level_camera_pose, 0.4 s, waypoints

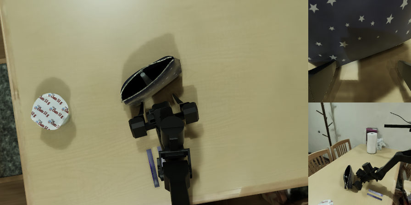R 5 1187 92, -22 60 77, 96 1 27, 86. Camera 1213, -1 100 8, 100 1 0
R501797273478560577596501527086

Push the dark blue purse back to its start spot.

R499797279479561577597501526086
